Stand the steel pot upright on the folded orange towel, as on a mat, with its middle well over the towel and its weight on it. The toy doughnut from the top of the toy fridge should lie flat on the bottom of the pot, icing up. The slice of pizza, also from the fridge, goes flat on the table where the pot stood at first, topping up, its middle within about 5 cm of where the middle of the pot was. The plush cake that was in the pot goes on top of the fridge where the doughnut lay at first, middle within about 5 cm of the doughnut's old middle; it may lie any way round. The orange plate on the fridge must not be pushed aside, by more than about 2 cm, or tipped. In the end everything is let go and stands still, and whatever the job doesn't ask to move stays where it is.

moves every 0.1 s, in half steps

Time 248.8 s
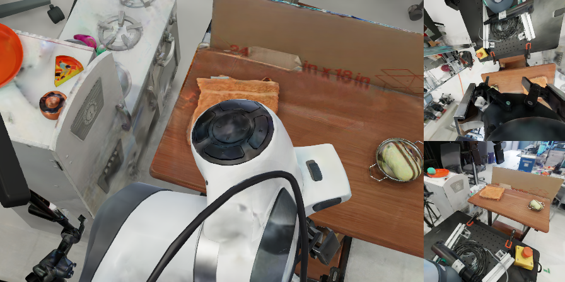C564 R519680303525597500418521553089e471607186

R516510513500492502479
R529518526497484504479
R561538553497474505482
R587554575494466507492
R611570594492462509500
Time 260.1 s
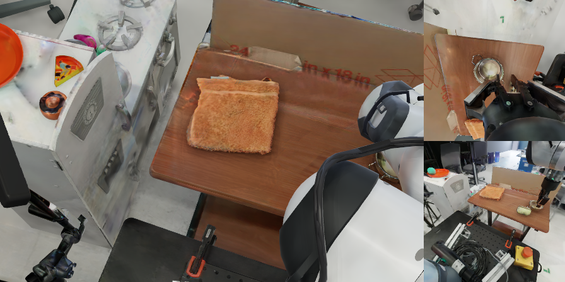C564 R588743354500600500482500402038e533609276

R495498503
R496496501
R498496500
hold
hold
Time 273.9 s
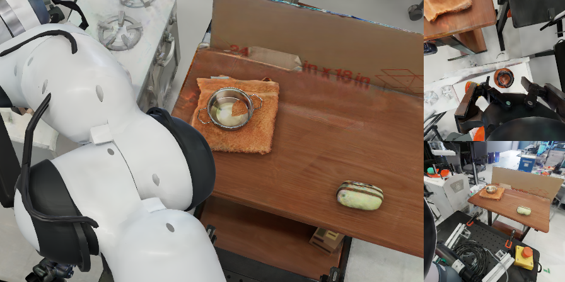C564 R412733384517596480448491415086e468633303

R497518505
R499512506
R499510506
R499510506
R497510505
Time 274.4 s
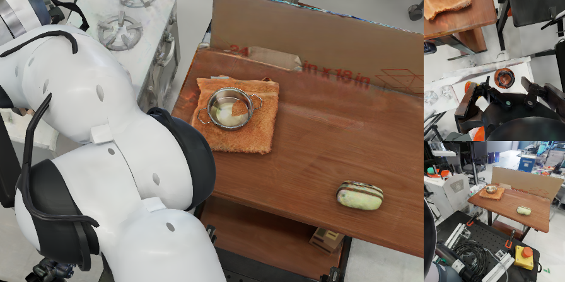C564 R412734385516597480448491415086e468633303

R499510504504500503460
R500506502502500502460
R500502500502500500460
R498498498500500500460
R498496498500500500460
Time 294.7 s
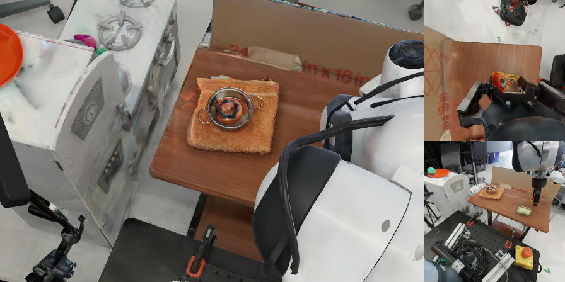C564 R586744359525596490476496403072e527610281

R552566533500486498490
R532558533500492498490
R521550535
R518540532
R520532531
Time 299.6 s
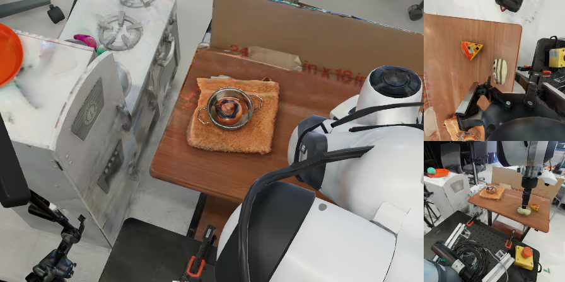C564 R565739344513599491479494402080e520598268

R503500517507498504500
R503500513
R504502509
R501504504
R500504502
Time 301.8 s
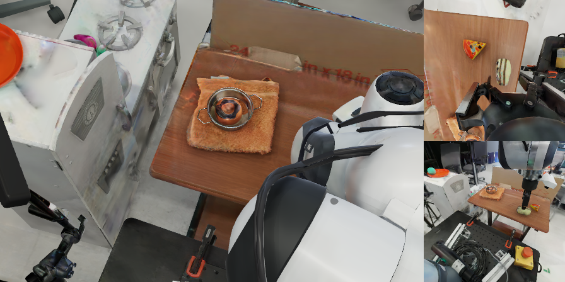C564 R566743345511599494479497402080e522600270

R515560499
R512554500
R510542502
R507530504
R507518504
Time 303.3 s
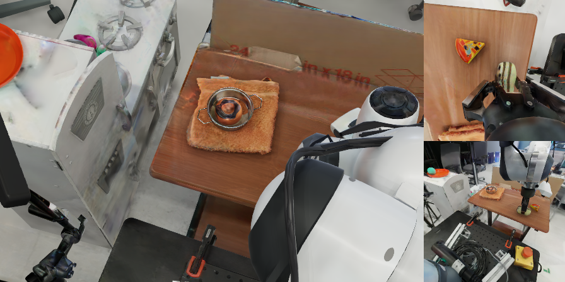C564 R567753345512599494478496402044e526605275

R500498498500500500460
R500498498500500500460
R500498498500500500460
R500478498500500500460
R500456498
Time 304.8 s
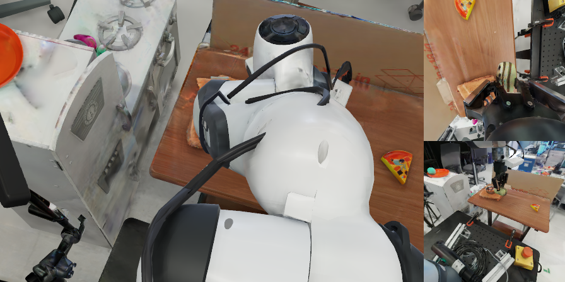C564 R521729359512599492456498410041e506595268

R325452528497534504490
R324450532497534504490
R325450536497534504490
R325452538495534503490
R325458540495534505490
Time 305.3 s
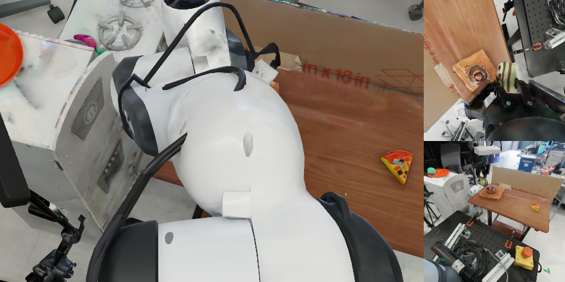C564 R489720366511599492439500421041e499595269

R322464543494532507490
R321470545493530507490
R319474547493528507490
R317478548493524507490
R316480550493522507490
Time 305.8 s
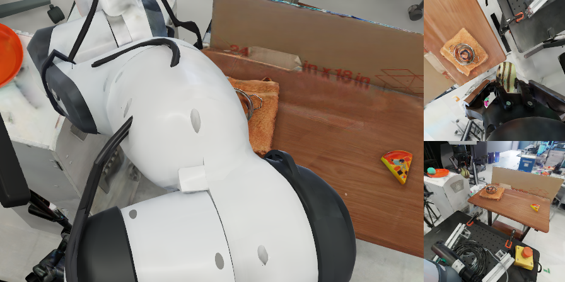C564 R459713373508599491427500431041e493598275

R318486551491516504490
R320490553491510502490
R321500555492504500490
R321508557494502501490
R335530556494502501490
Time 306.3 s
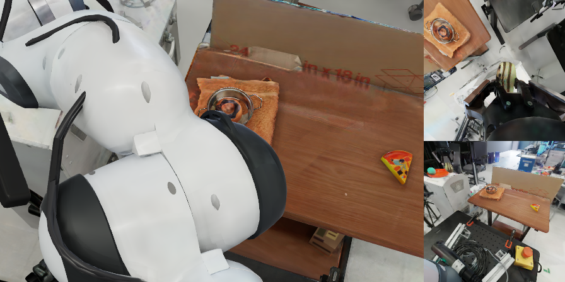C564 R423710381506599490423499436041e483610290

R350550553494502501490
R397576542494502501490
R438592532494502501490
R475588523494502501490
R492576517
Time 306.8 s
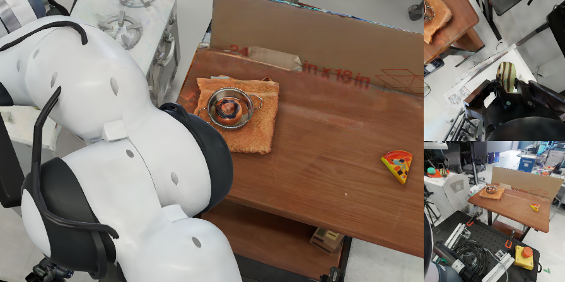C564 R406722386507599488423498436041e473624300

R497554516
R496538511
R494526507
R493520507
R495518505
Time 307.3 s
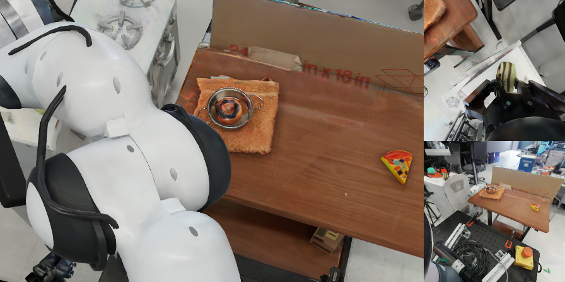C564 R407730387506599487423497437041e472629302

R495516505
R495512505
R495510503
R495506503
R495504503
R495504503
R495504503
R495504503
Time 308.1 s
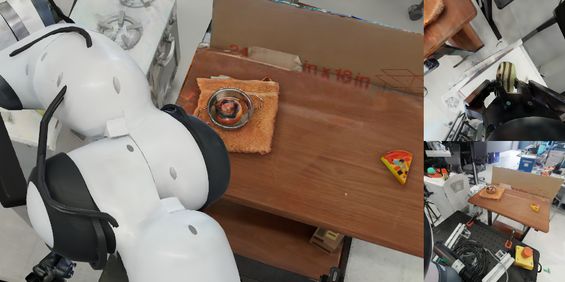C564 R406732387506599487423497437041e472630302

R497504504
R497502504
hold
hold
hold
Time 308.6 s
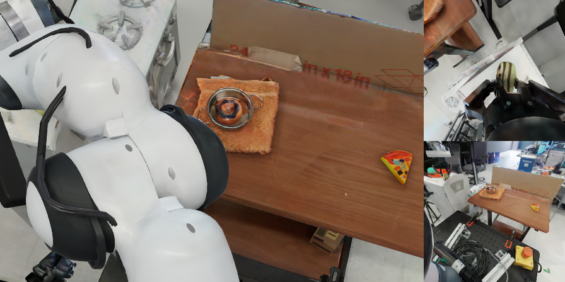C564 R406732388505599488423496437041e472630303

hold
hold
R502500498498500500533
R502500498498500500533
R502500498498500500533
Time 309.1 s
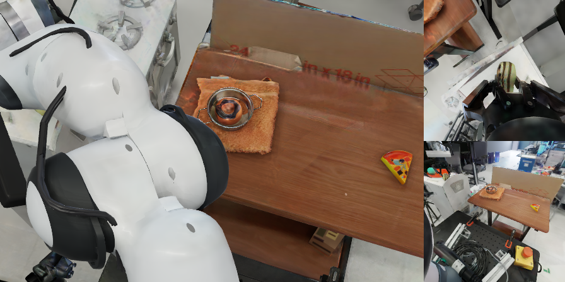C564 R406732388505599488422496437053e472630303

R501500496498500500526
R501480496498500500517
R501462496498500500508
R501428496
R501402494
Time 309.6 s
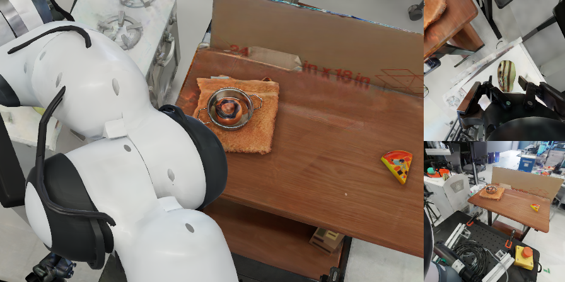C564 R406728389506599488422497437074e471630302

R500392490
R501394486
R499424484
R500456482
R500482482
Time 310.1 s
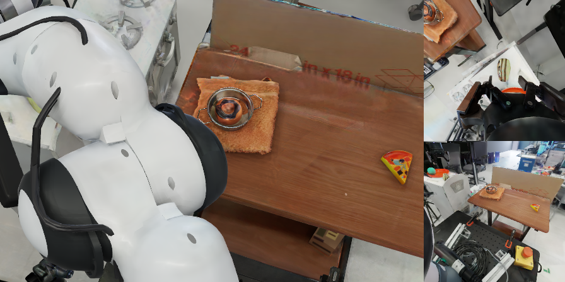C564 R406714390507599489422498438074e472626300

R500494482495498503500
R499496484495498503500
R499496484
R501496486
R502494488
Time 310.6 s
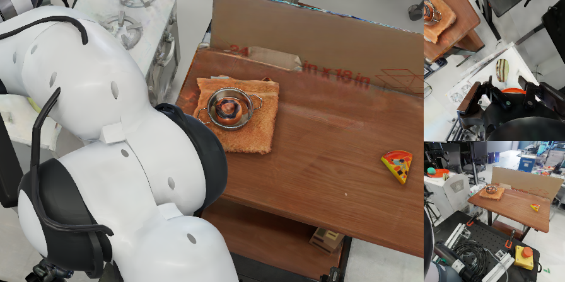C564 R405714389506599487422497438074e472626300

R504494491
R506494493
R507494495
R505496497
hold
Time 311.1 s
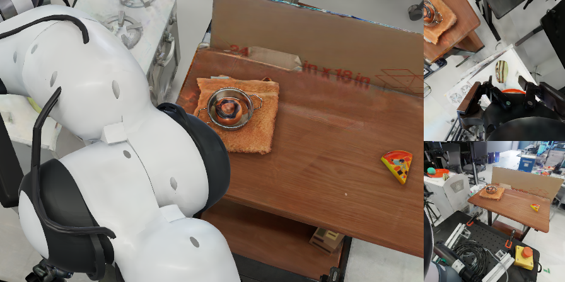C564 R406713387506599487422496437074e472625299

hold
R498502502
R497502504
R497502504
R497502504
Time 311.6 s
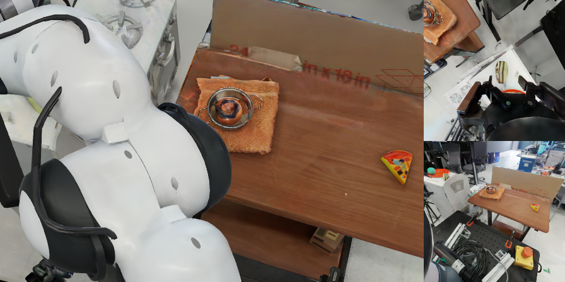C564 R406713387506599487422496437074e473624299

R497502504
R497502504
R497502504
R497502505
R497502504
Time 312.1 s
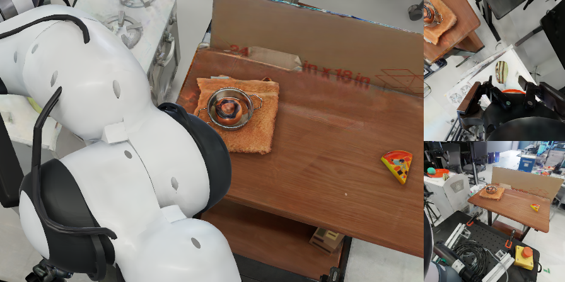C564 R406713387506599487422496437074e473624299

R497502504
R497502504
hold
hold
hold
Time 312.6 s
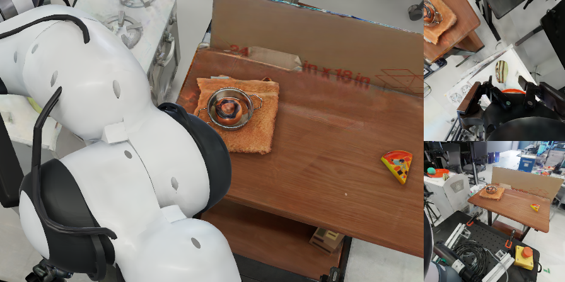C564 R406713387506599487422496437074e473624299

done
